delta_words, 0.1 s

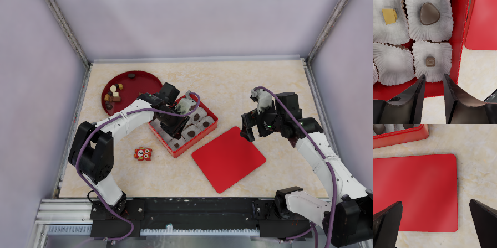R 216 792 422, -46 71 54, 84 14 53, 88. L -65 865 437, 43 90 10, 61 -21 -76, 24. Camera 959, -3 87 49, 100 3 0

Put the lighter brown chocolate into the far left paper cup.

R right 0 tipaway 0 open 1 L left 35 up 20 away 28 tipnear 1 ccw 4 tipleft 4 close 1
